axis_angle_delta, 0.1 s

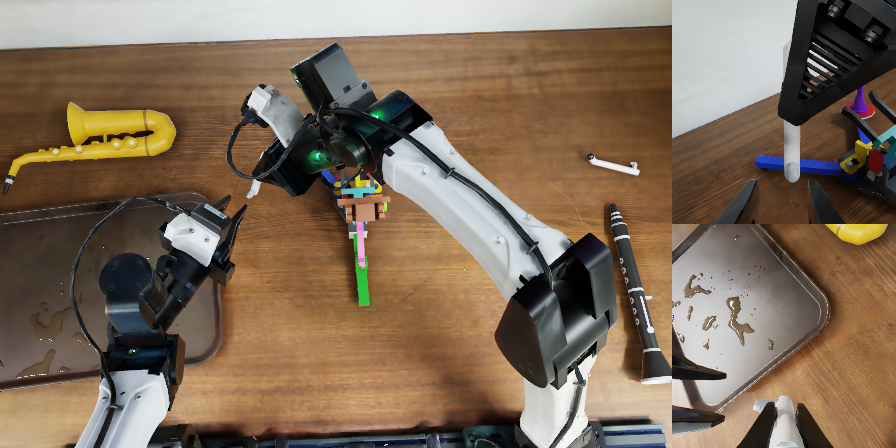R 367 120 216, 9 70 -70, 80 -47 -37, 10. L 321 163 200, 84 -52 -14, -54 -83 -13, 23. Camera 27 35 890, 36 -1 -93, -4 -100 0

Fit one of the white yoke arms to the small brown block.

right position: 0.0 0.0 0.0; gripper: 0.0
left position: -1.3 0.5 -0.5; rotation: 0.71 0.43 -0.56 1.0; gripper: 2.4
